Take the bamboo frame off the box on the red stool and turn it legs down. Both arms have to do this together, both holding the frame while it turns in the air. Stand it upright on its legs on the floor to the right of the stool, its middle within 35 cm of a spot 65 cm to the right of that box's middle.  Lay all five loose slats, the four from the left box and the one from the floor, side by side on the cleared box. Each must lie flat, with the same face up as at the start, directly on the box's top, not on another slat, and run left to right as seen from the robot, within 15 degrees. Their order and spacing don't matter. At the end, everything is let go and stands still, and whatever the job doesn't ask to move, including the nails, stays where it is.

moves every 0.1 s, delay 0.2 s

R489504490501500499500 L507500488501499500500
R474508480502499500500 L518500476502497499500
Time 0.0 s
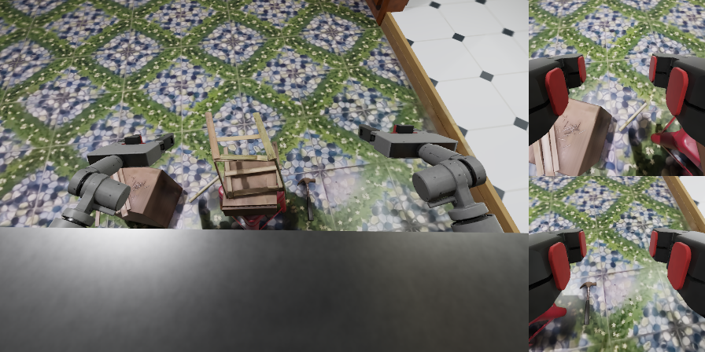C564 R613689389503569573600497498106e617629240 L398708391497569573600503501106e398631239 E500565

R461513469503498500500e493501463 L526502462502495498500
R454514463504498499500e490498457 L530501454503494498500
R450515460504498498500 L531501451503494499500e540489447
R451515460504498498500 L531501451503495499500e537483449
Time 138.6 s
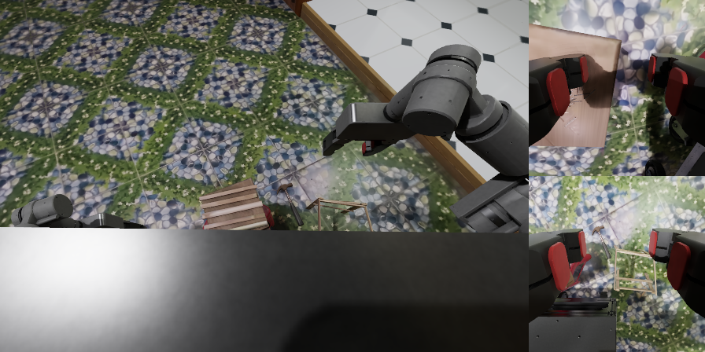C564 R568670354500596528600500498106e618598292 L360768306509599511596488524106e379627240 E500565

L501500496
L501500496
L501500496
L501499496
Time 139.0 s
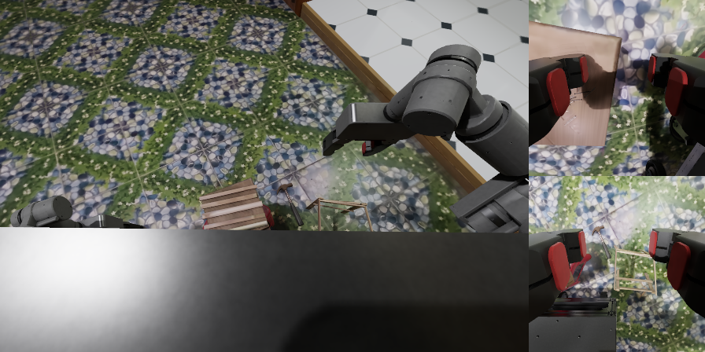C564 R568670354500596528600500498106e618598292 L360767305509599511596488524106e379627238 E500565

L501499497
L500500498
L500500498
hold
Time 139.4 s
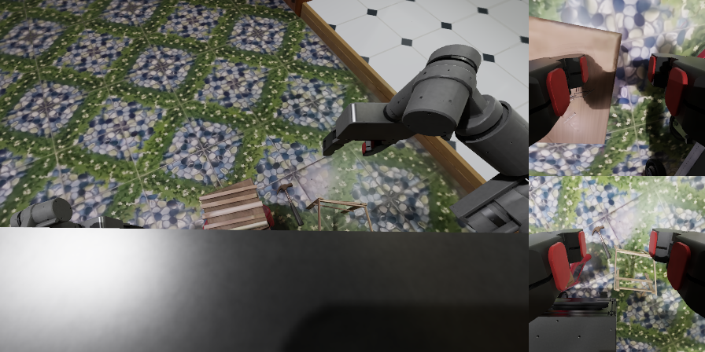C564 R568670354500596528600500498106e618598292 L361767304510599511596488524106e379627237 E500565

hold
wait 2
L500498501
L500496502
L498490501
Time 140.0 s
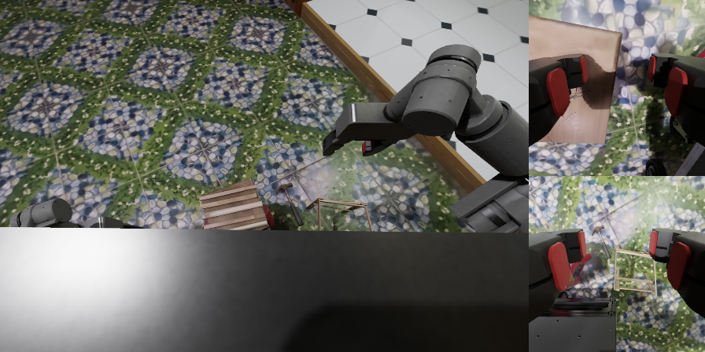C564 R568670354500596528600500498106e618598292 L361767304510599510596488524106e379627237 E500565

L496485500
L487488486498509500500
L480493473496519500500
L474495468496524501500
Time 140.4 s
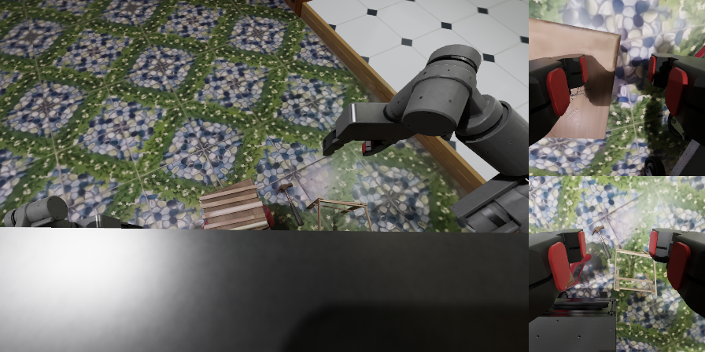C564 R568670354500596528600500498106e618598292 L359763303511599510597488519106e376626236 E500565

L474495467496525501500
L475495466496525501500
L474495465495524500500
L474495466495524500500
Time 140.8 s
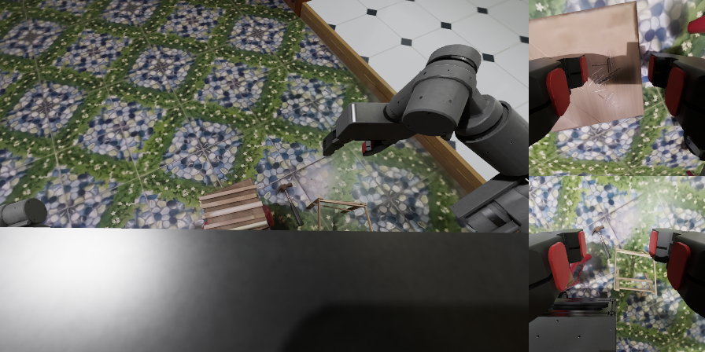C564 R568670354500596528600500498106e618598292 L347761289509600500598491483106e365622233 E500565

L474495468496525501500
L475497470497525501500
L474499472497525500500
L474501477499525500500
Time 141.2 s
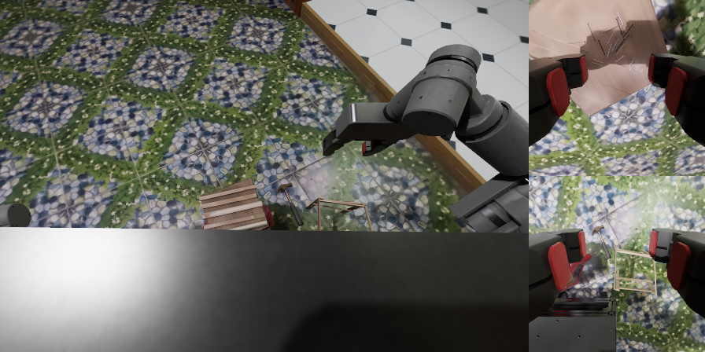C564 R568670354500596528600500498106e618598292 L337759275506599490586489450106e357617232 E500565

L474503480500526500500
L475504481500526500500
L475505483500525501500
L475505484500525501500
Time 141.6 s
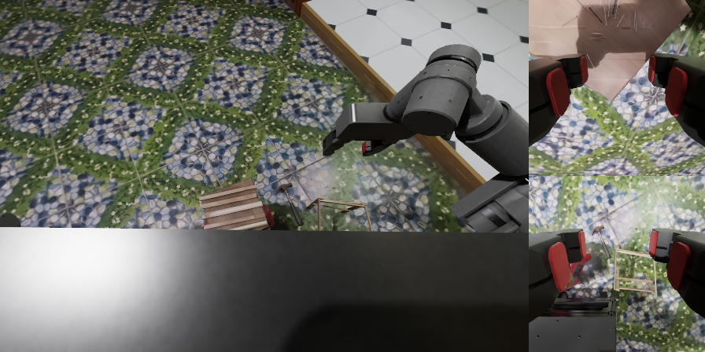C564 R568670354500596528600500498106e618598292 L326761267502599487561489422106e351613229 E500565

L475504483500525500500
L474504483500525500500
L475505483499525500500
L488507492500514500500
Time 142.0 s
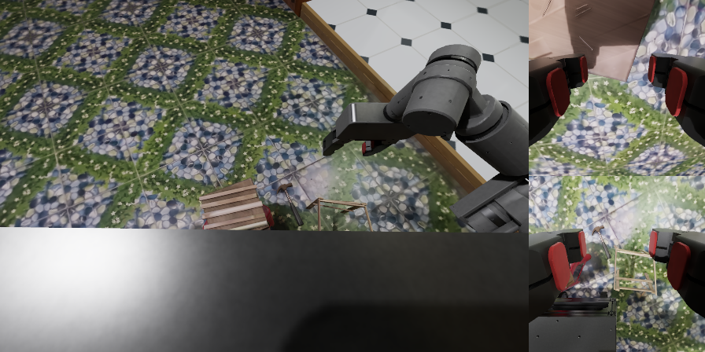C564 R568670354500596528600500498106e618598292 L315763260496599487528489405106e347610228 E500565

L501509502500504500500
L505508506
L505506507
L502502504
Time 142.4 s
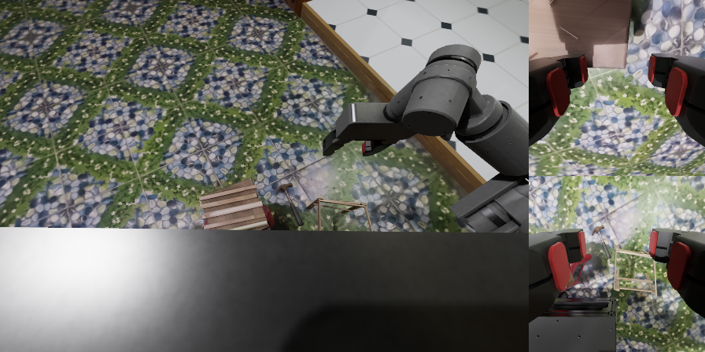C564 R568670354500596528600500498106e618598292 L314766258495599487516488402106e346609229 E500565

hold
hold
hold
L501501501
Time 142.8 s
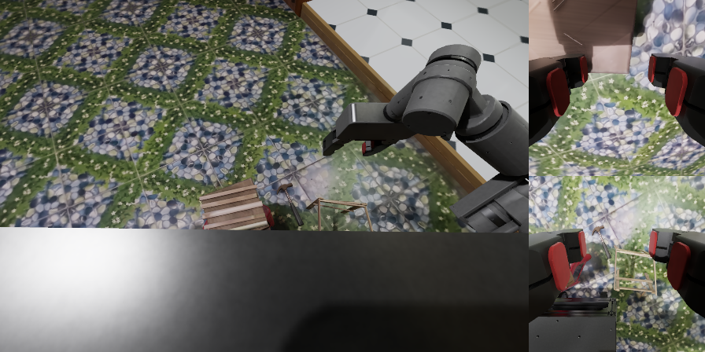C564 R568670354500596528600500498106e618598292 L314767259495599487516488402106e347610230 E500565

L501502503
L501502503
L501502502
hold
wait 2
